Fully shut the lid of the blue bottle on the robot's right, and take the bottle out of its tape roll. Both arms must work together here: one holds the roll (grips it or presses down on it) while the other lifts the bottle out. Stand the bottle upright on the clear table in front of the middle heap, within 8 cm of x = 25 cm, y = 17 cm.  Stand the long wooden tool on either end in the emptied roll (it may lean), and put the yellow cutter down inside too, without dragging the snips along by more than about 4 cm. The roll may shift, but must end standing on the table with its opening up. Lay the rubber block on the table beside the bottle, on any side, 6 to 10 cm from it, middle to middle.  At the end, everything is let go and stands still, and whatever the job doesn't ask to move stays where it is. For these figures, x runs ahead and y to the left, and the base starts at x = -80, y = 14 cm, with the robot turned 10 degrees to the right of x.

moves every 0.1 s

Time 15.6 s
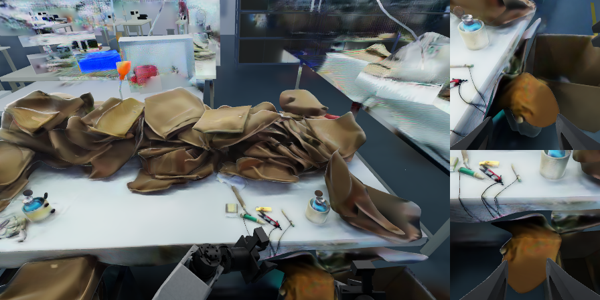C535 R582664325499559581600500501035e582647174 L535658340583546531534500406057e434650232 E500536

B519493500
R500498500 L500498500 B519493500
B519493500
B519493500
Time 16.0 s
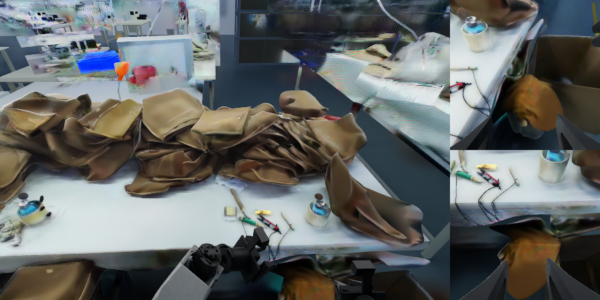C535 R581662324499559581600500502035e581646172 L534657338583546531535500406057e433649230 E500536

B519494500
B519494500
L500498500 B519494500
L500498500 B519493500
